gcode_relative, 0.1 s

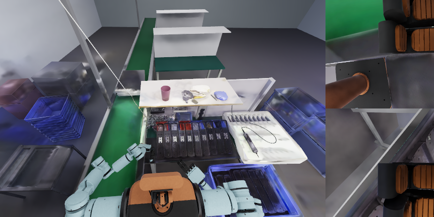R 269 -224 44, 45 2 -89, -86 -26 -44, 145, tips -79 -43 124, -126 -204 92, -100 -217 87, -14 -82 62, 5 -92 53. L 409 107 66, -67 7 -74, 72 29 -63, 141, tips -81 50 120, -117 209 88, -89 217 88, -12 83 62, 8 91 52. Camera -84 0 1219, 68 -4 -73, -6 -100 0

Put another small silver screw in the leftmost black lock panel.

T1 G91 G1 X0.0 Y0.0 Z0.0 A0.0 B0.0 C0.0 S144.7
T2 G91 G1 X0.5 Y0.0 Z-1.0 A0.0 B0.0 C0.0 S140.5
